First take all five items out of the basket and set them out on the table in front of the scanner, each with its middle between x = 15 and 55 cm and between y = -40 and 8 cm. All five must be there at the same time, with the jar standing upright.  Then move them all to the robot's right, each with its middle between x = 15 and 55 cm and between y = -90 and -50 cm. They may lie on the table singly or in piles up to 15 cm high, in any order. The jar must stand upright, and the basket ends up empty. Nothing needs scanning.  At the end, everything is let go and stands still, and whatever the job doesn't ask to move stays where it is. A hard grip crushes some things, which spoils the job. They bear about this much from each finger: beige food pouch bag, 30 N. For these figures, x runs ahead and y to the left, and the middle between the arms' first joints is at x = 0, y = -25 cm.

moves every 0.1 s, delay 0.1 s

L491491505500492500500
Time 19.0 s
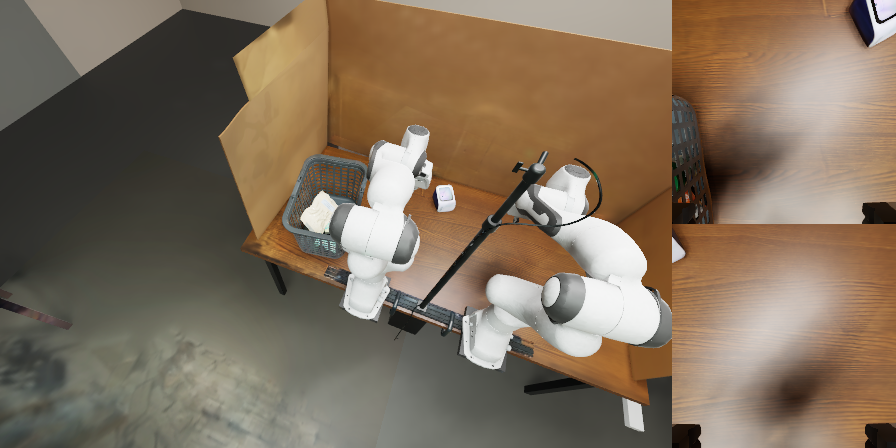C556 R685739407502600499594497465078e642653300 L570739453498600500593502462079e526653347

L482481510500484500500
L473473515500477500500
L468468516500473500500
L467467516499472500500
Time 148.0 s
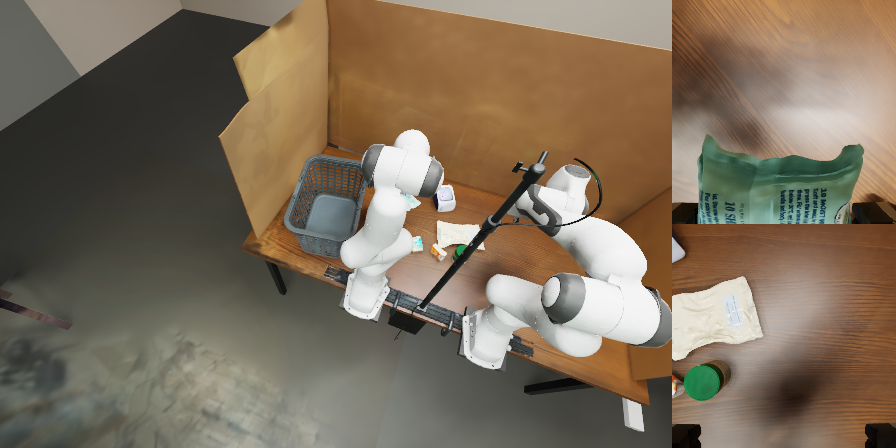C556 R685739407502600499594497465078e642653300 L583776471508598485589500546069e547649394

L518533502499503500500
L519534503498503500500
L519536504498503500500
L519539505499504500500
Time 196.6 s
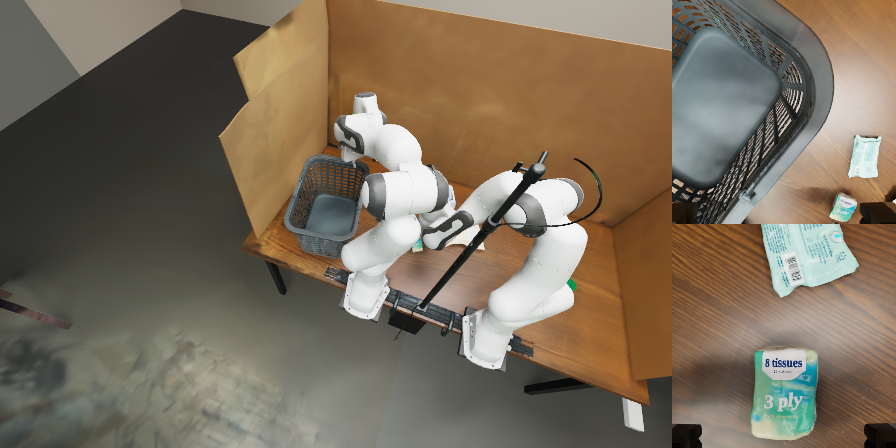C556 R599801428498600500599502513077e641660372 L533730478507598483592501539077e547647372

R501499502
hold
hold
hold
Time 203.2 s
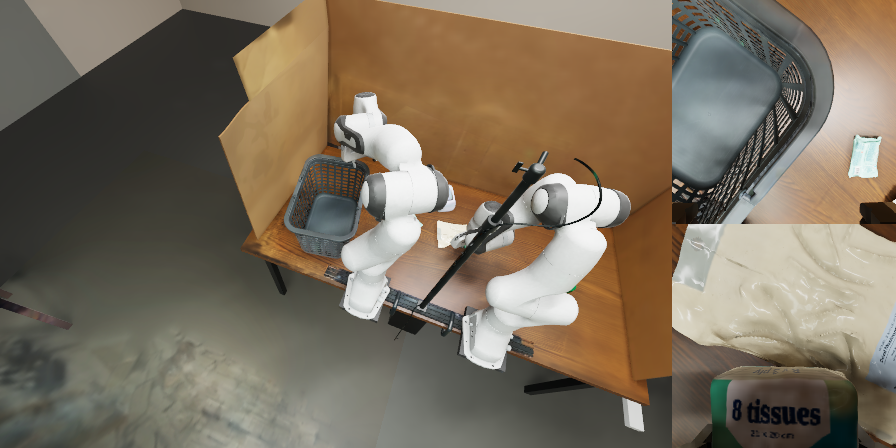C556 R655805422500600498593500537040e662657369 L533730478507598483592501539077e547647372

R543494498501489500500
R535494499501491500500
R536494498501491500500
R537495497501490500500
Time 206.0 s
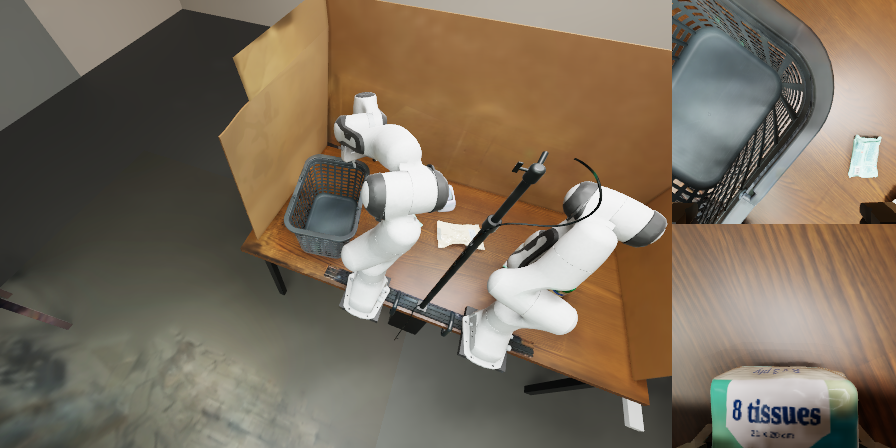C556 R702817396500600500573500568040e688665369 L533730478507598483592501539077e547647372

R507514508
R507512507500499500538
R507509507500499499538
R508507507500500499525
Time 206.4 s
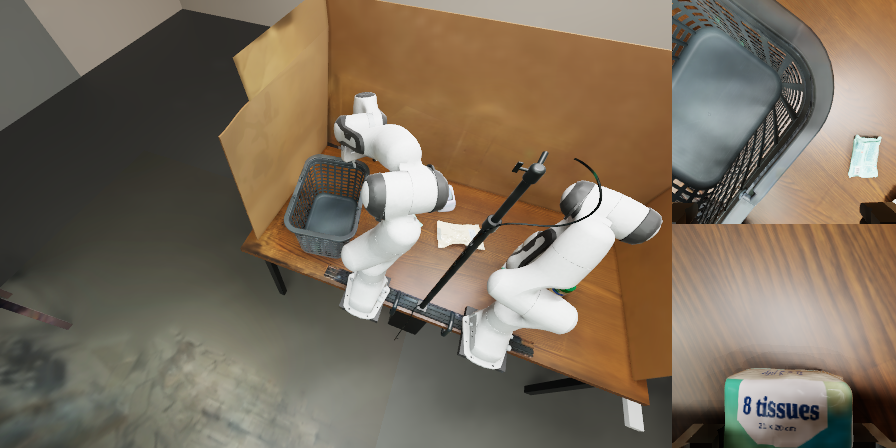C556 R702819396500600500573501568064e688667371 L533730478507598483592501539077e547647372

R508506507
R507506507
R506506506
R504505504
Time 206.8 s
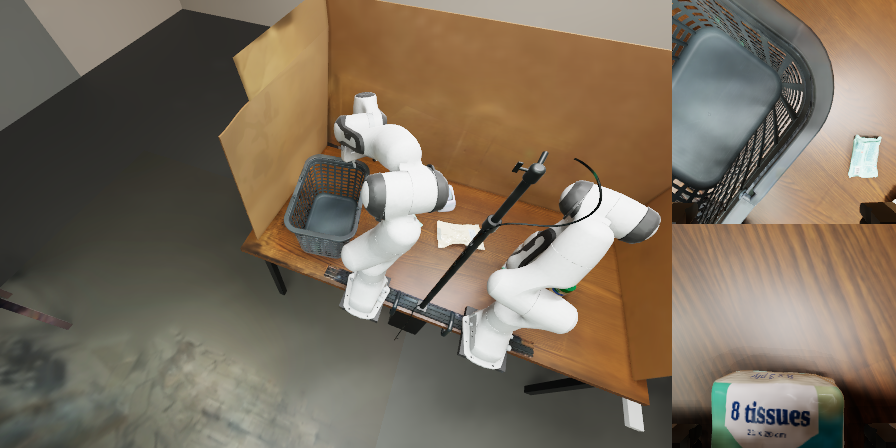C556 R703820397500600500573500568077e689667372 L533730478507598483592501539077e547647372

R502503502
hold
hold
hold
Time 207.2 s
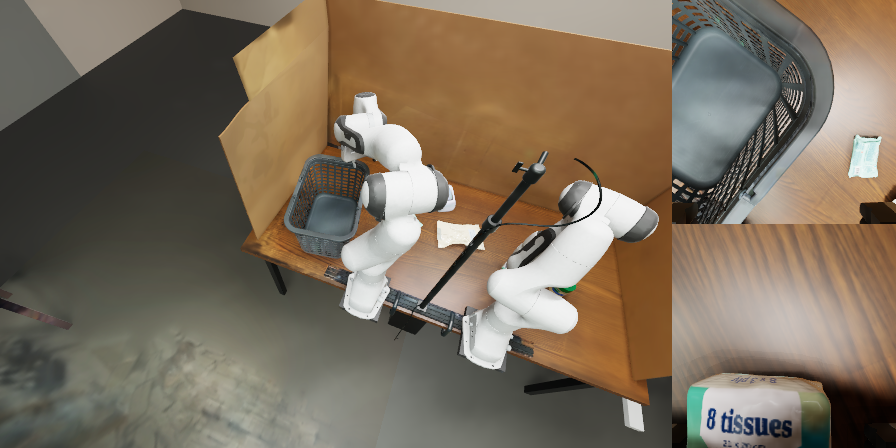C556 R704821398500600500573500568077e690669373 L533730478507598483592501539077e547647372

R499498499
R499498499
R499498499
R499498499
R499498499
R499498499
R499498499
R499498499
R499498499
R499498499
R499498499
R500481499
R500464499
R496450502
R494441502
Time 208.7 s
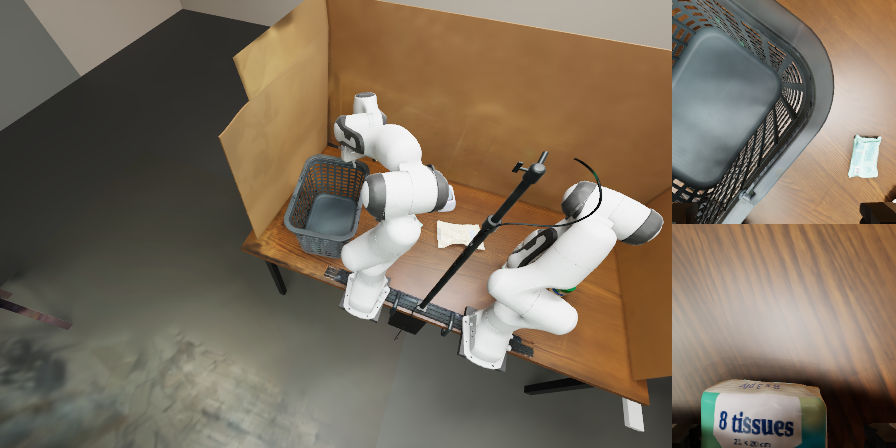C556 R703817399500600500574500568077e688665369 L533730478507598483592501539077e547647372

R484453507499500499500
R474468511499501499500
R464484516498502500500
R470494513
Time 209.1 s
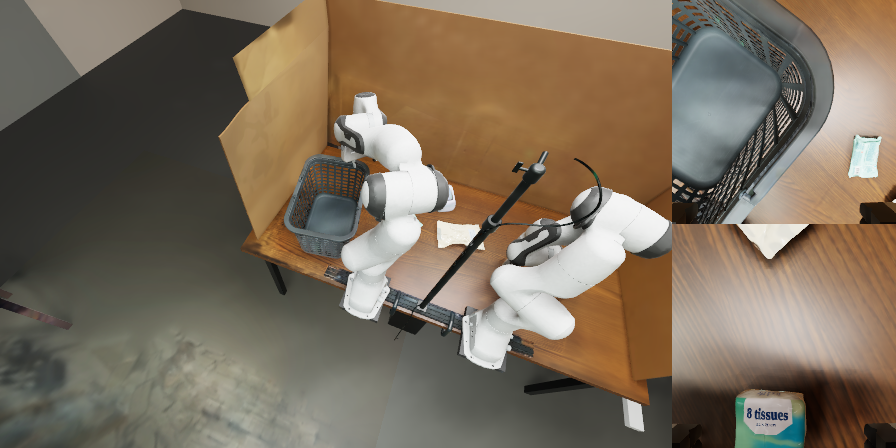C556 R698804403501600501574498567077e682656356 L533730478507598483592501539077e547647372

R469499517498503501500
R469501521499504501500
R464501526499505501500
R471502522499504500500
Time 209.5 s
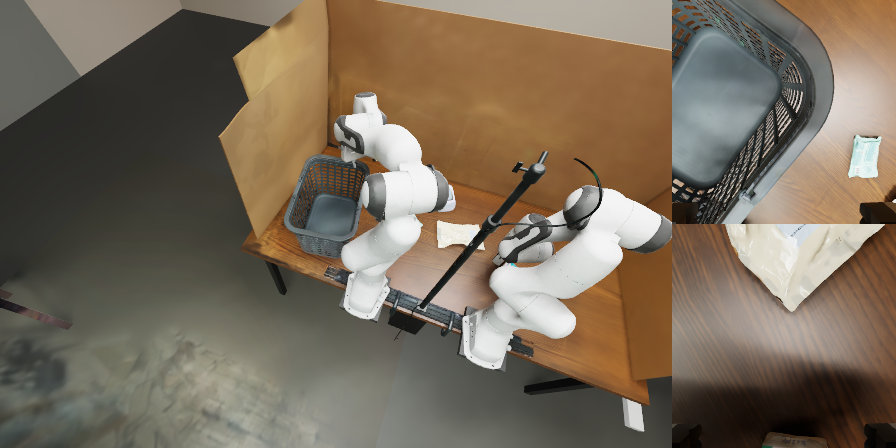C556 R688803408501600501575499566077e677655358 L533730478507598483592501539077e547647372

R471502526499504500500
R470503528499505500500
R468504531498505501500
R475505526498504501500
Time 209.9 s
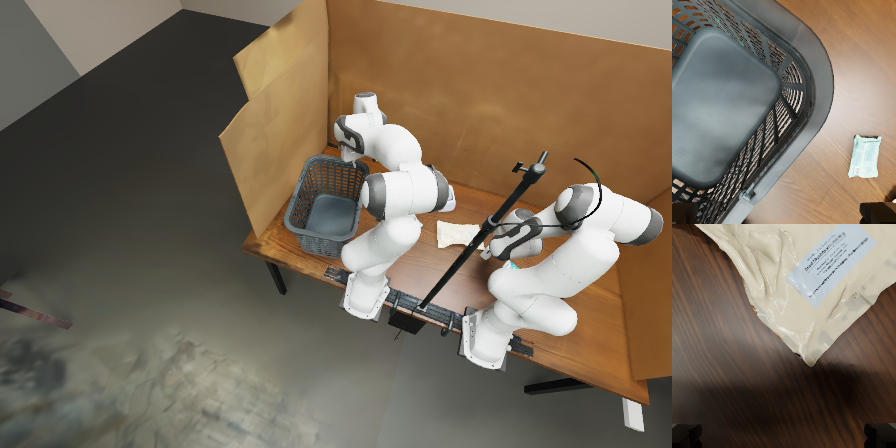C556 R678803414501600501578498563077e673655361 L533730478507598483592501539077e547647372

R473507528498504501500
R470508529498505502500
R464509533498505502500
R471508528498504502500
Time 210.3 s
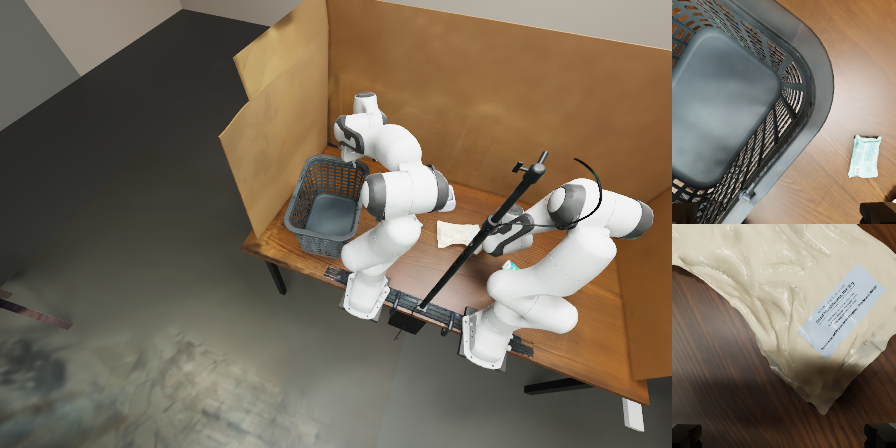C556 R669803420502600502579498561077e670656364 L533730478507598483592501539077e547647372

R469509529498504502500
R467509530498505502500
R462509533498505502500
R469508528498504502500
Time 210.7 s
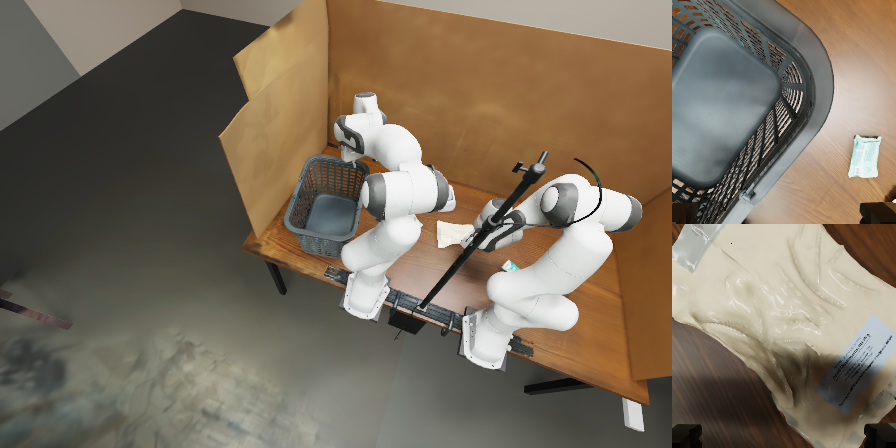C556 R660803427501600502581498558077e667657368 L533730478507598483592501539077e547647372

R467509529498504502500
R465509530498505501500
R461509532497506501500
R468509527497505502500e498515523
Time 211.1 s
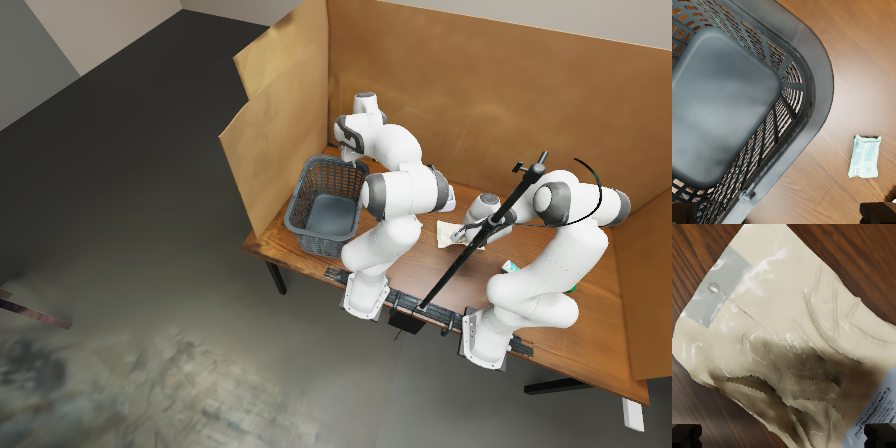C556 R651803434502600502583497556077e664659372 L533730478507598483592501539077e547647372

R467510528497505502500e498516524
R466510530498505502500
R462511533498505502500
R467510527498504502500
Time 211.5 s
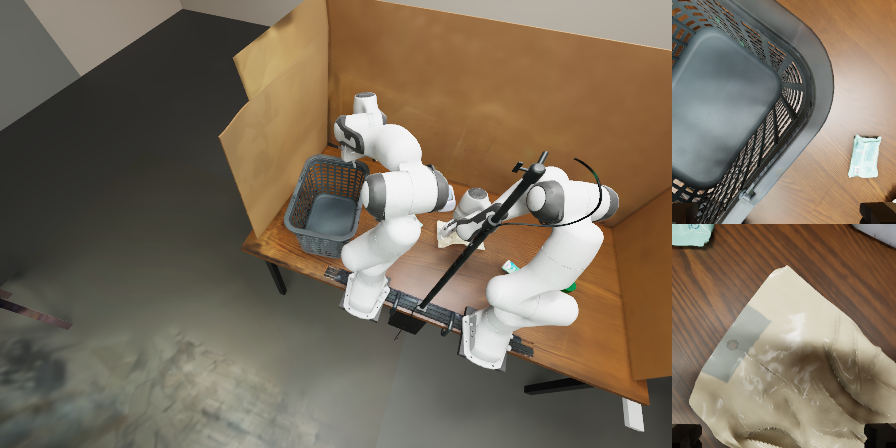C556 R641804440502600502585498553077e662661376 L533730478507598483592501539077e547647372

R465510528497504502500
R464510529497504502500
R460510533497505502500
R466510527497505502500
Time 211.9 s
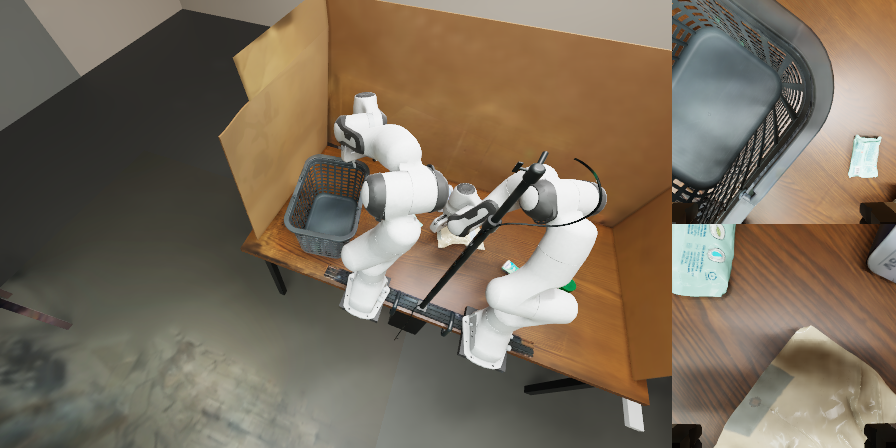C556 R632804447502600502586497551077e659664381 L533730478507598483592501539077e547647372

R464511528497505502500
R462511529497505502500
R459511532497505502500
R466511527497505502500
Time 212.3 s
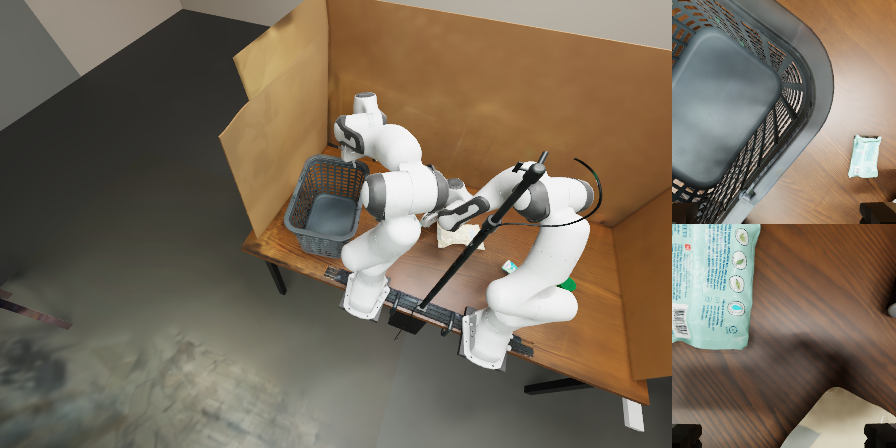C556 R622804454502600502588497548077e655668385 L533730478507598483592501539077e547647372

R465512527497505503500
R463512529497505503500
R461512530497505502500
R466512526497505502500
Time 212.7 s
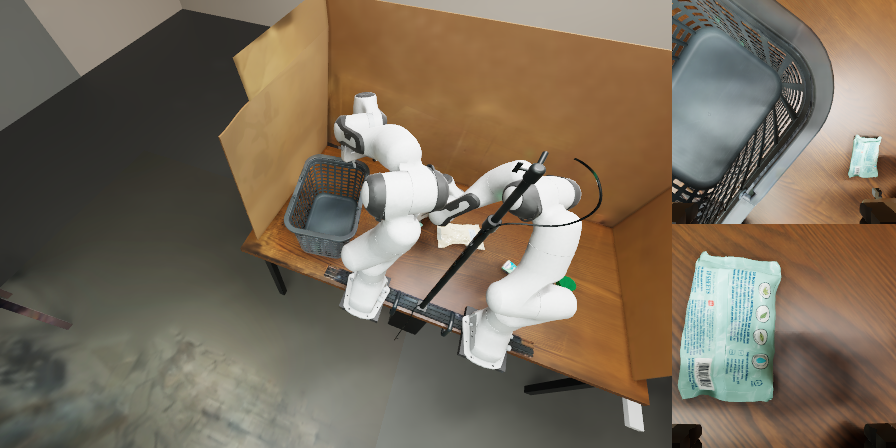C556 R612805460502600503589497545077e651671389 L533730478507598483592501539077e547647372

R468512524496505502500
R473512522496504502500
R477512520496504502500
R479512518497504503500
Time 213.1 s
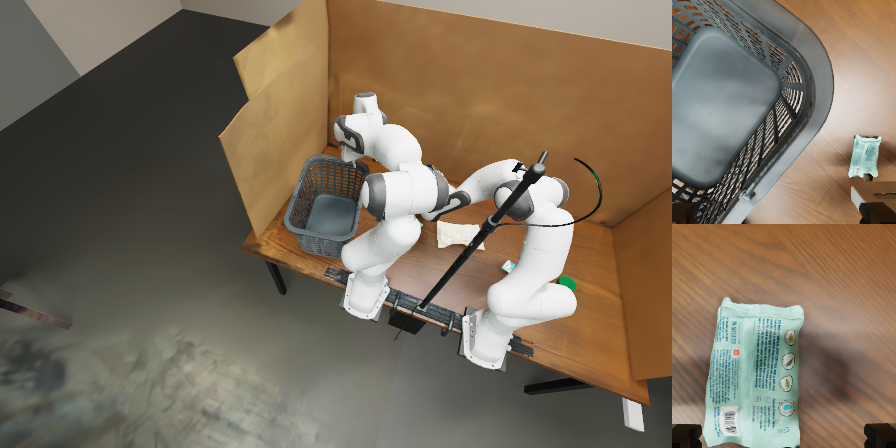C556 R604805466502600502590497543077e648675392 L533730478507598483592501539077e547647372

R481512515497504503500
R484511513497503502500
R486510511496503502500
R487510511496503502500
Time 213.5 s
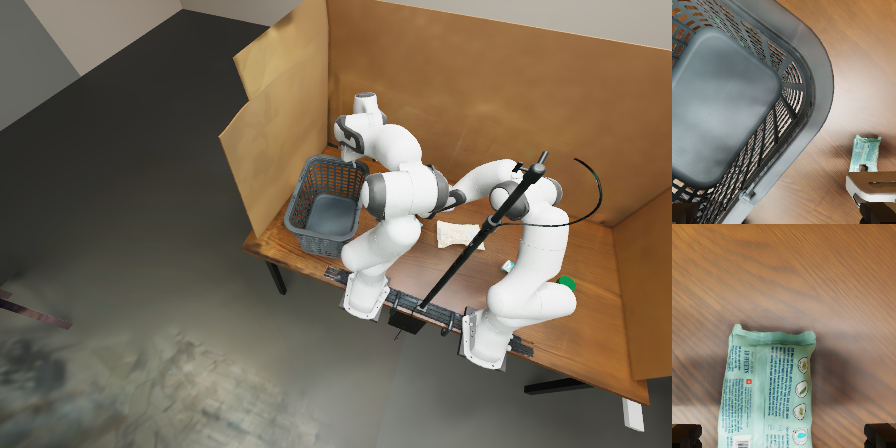C556 R600806469502600503591497542077e646678394 L533730478507598483592501539077e547647372

R487510511497503502500
R487510510497503502500
R489510508497503502500
R492510506497502502500
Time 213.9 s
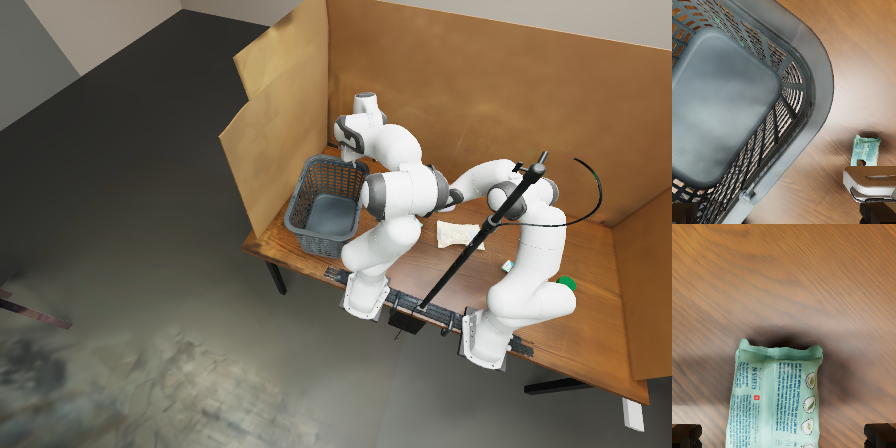C556 R597806471502600503591497541077e645680395 L533730478507598483592501539077e547647372

R494510505496502502500
R496509504496502502500
R496509504497502502500
R496509504497502502500
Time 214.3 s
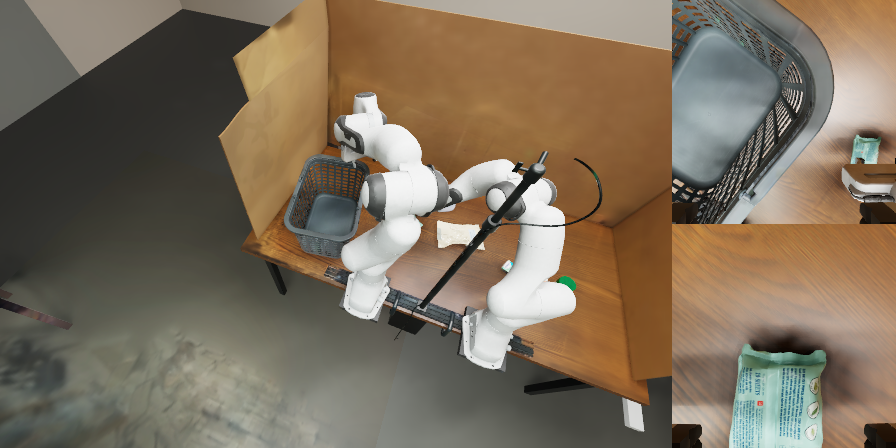C556 R596806472502600502591497540077e644680396 L533730478507598483592501539077e547647372

R496508503497501502500
R497506502
R498503501
hold
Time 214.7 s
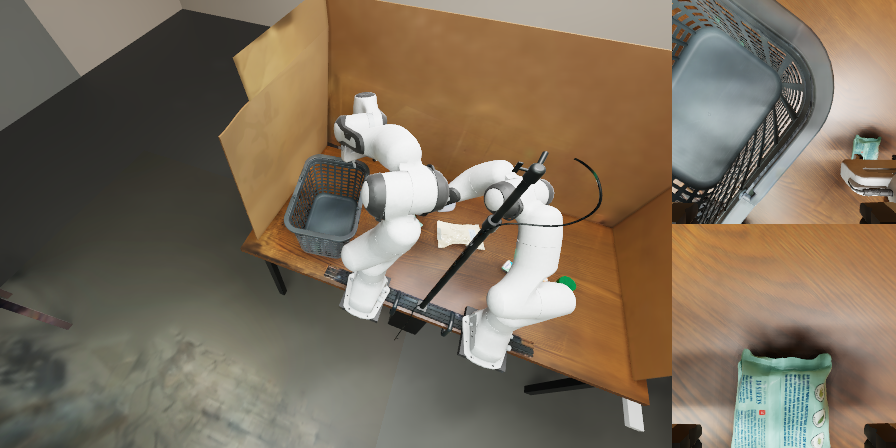C556 R596808473501600500592499538077e644682397 L533730478507598483592501539077e547647372

hold
R500498499
R501498499
R502498499
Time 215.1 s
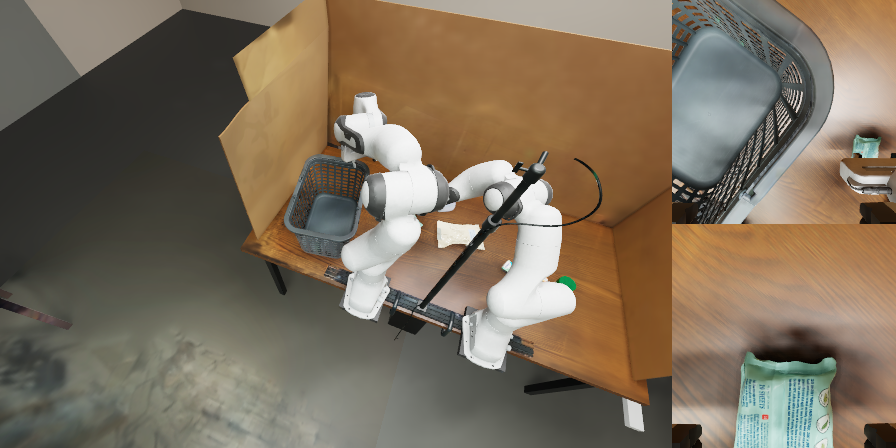C556 R595809473500600499592500539077e644683397 L533730478507598483592501539077e547647372

R502498499
R502498499
R502498499
R501499499
R501499499
hold
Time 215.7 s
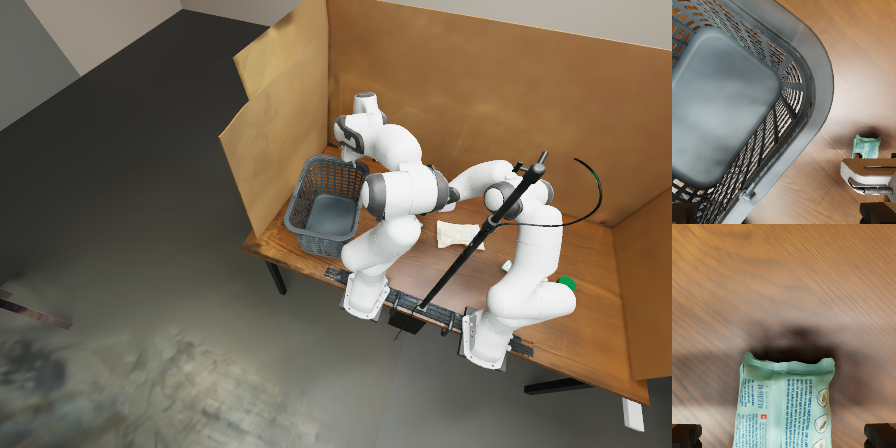C556 R595808473500600499592500539077e645683397 L533730478507598483592501539077e547647372

hold
R503507497500501500500
R505513497500502500500
R506518496
R505521497
R503521499
R501520501502502500500
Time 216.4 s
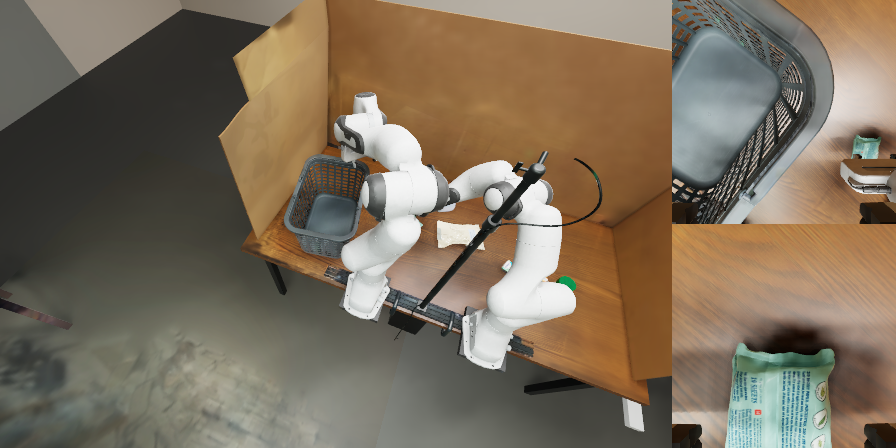C556 R597811472501600497592500539077e645684398 L533730478507598483592501539077e547647372

R499518503503502500500
R499517504503502500500
R498516505504502500500
R498517506504502500500
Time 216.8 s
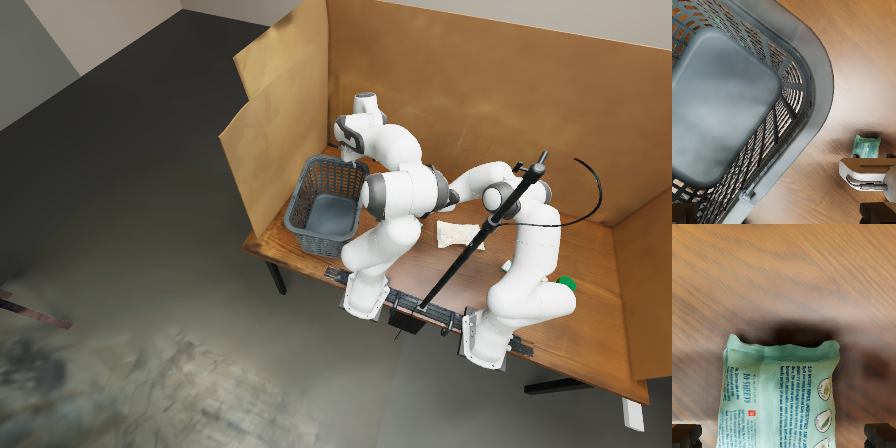C556 R598814471500600496592501538077e645686399 L533730478507598483592501539077e547647372

R497514506504501500500
R497512506504501500500
R497510507504501500500
R497508507504501499500
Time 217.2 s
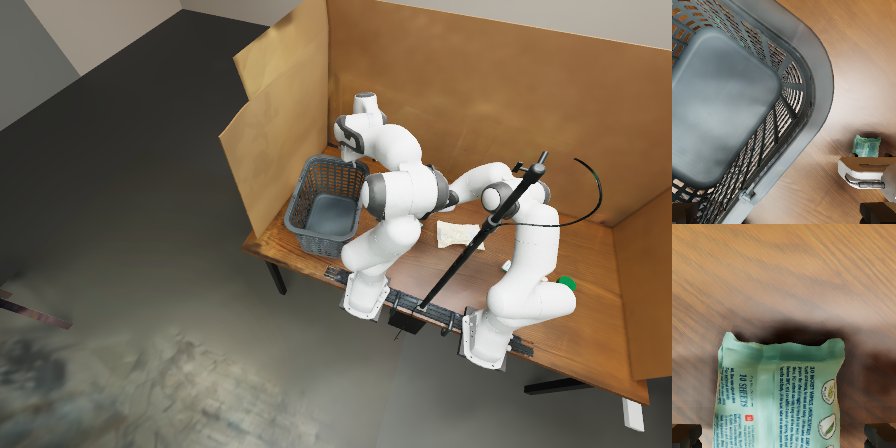C556 R598816470500600496592502538077e645687400 L533730478507598483592501539077e547647372

R497508507504501499500
R498508507504501499500
R498507506503501499500
R498506505
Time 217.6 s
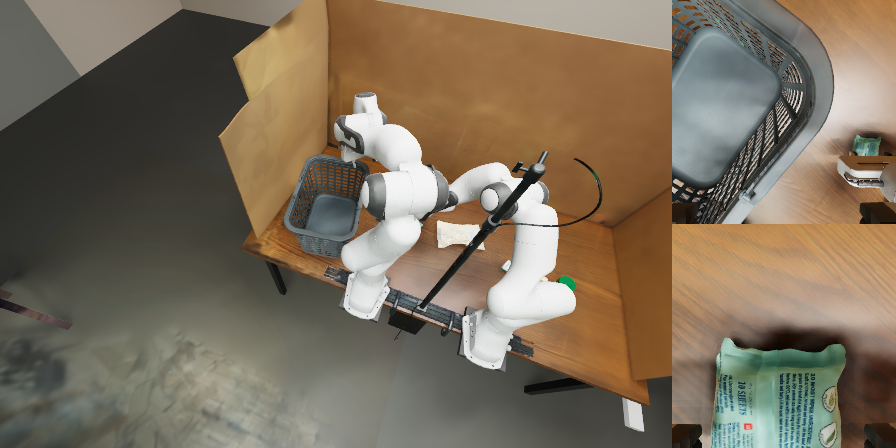C556 R597817471500600498593501538077e644687400 L533730478507598483592501539077e547647372

R499503503
R500501502
hold
hold
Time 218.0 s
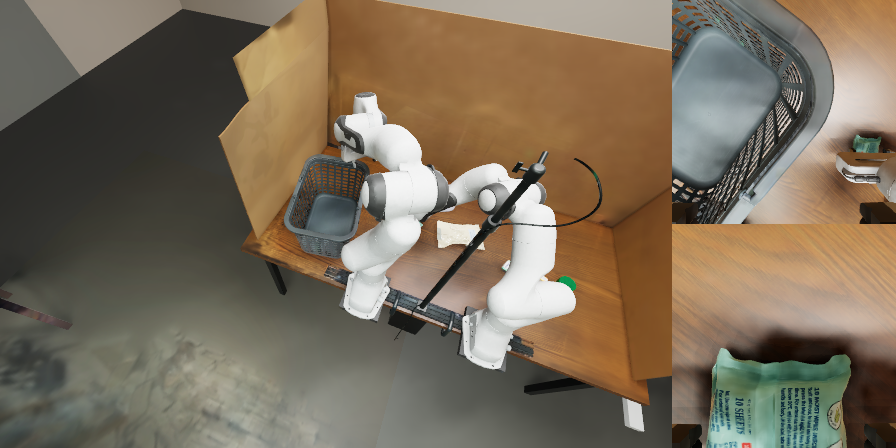C556 R597819472500600500593500537077e643689401 L533730478507598483592501539077e547647372

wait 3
R500502499
R500504500
R500507500
R500509500
R500510501
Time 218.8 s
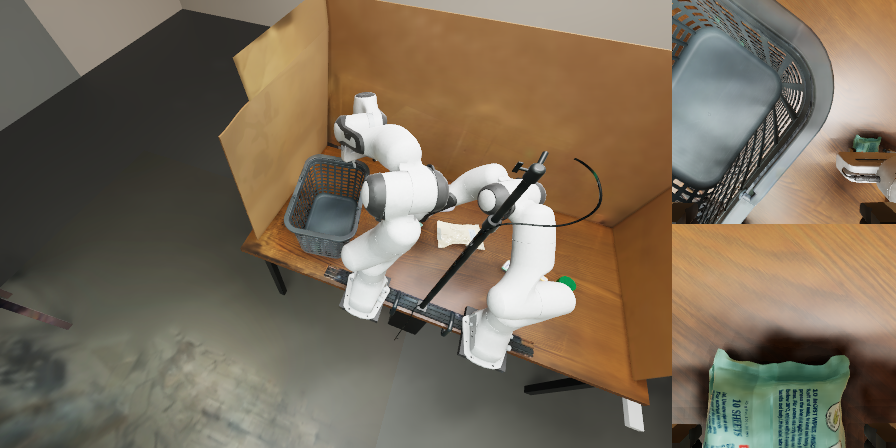C556 R597819472501600499593500537077e643689401 L533730478507598483592501539077e547647372

R500510501
R499510501
R499509502
R499506502500500500495
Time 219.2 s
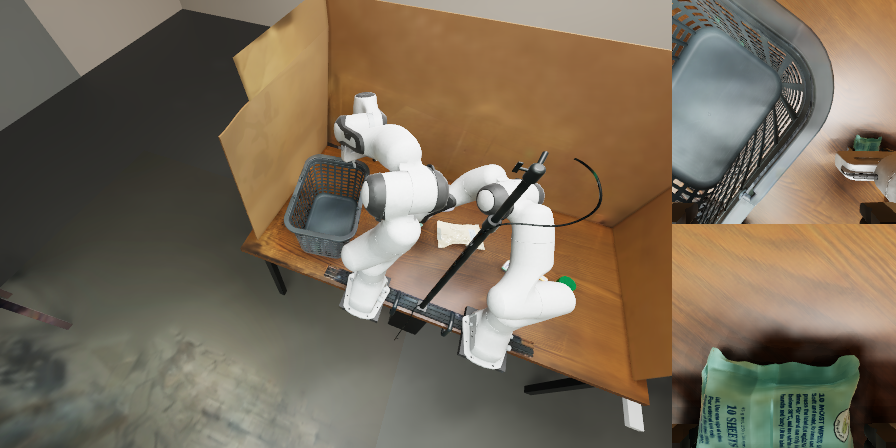C556 R597822472501600499593500537077e643690402 L533730478507598483592501539077e547647372

R499504502500500500495
R499503502500500500493
R499501500500500500493
R499501500500500500495
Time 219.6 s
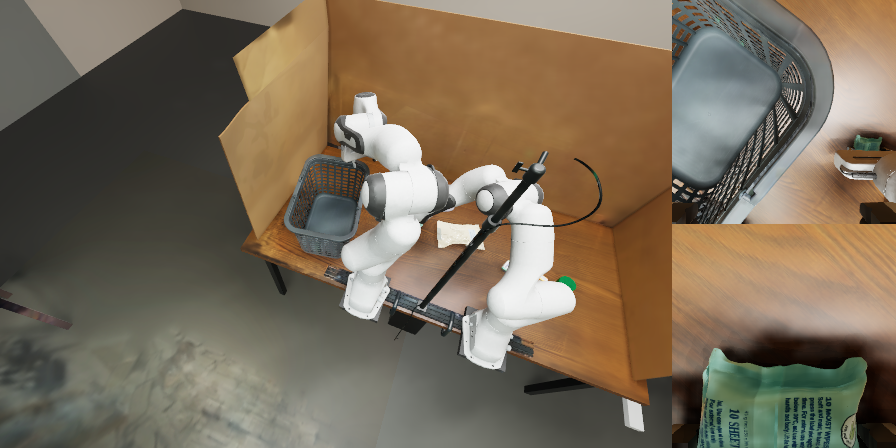C556 R597822472500600499593500537071e643691402 L533730478507598483592501539077e547647372

R499501500500500500493
R499501500500500500495
R499501500500500500495
R499501500500500500506
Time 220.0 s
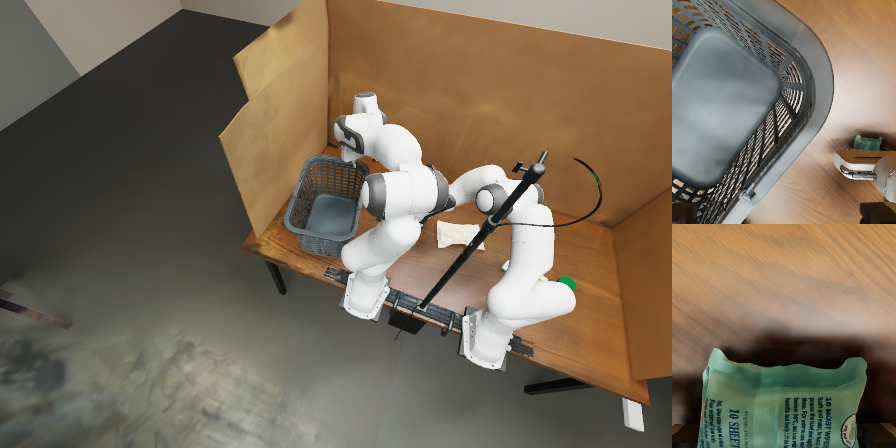C556 R597822472500600499593500537070e643691402 L533730478507598483592501539077e547647372

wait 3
R500495501
R500489501
R500471500
R500453500
R506438492
R514429483
R528441469497499500500
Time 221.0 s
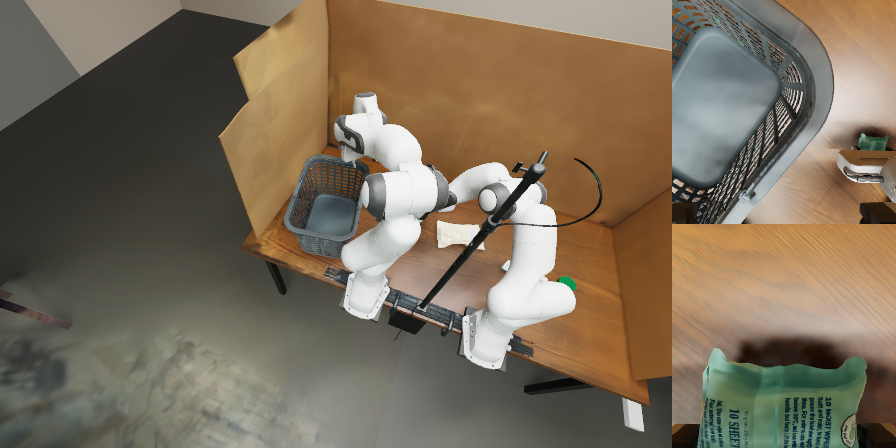C556 R595813475500600502593499537070e644686399 L533730478507598483592501539077e547647372

R538456458496498500500
R544471450496496500500
R535482456496496500500
R536486461497496501500
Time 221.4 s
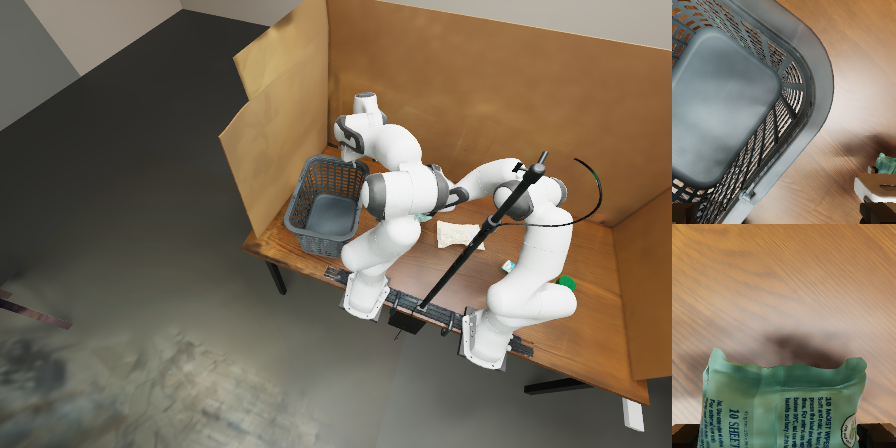C556 R604802469502600502593498538070e649675392 L533730478507598483592501539077e547647372

R538488465498495502500
R543488466498495502500
R535488471498496502500
R537488473499496502500
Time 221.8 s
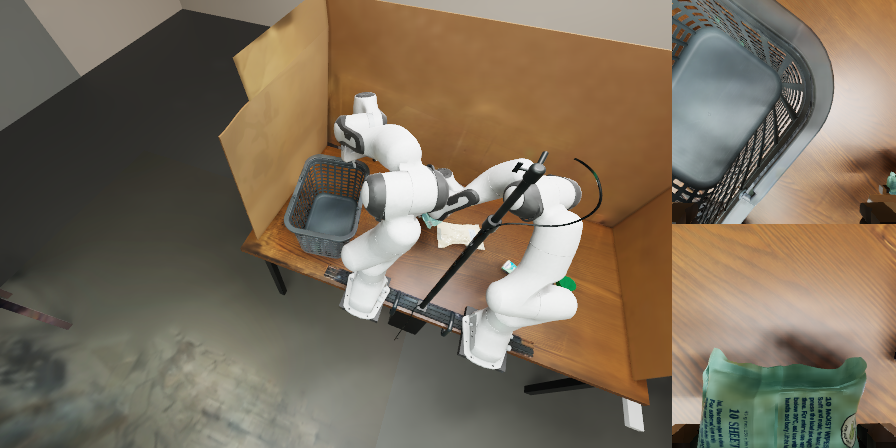C556 R615801462502600501591498540070e653671388 L533730478507598483592501539077e547647372

R538488474499496502500
R543489473499495502500
R535490476499496502500
R537490476499496502500
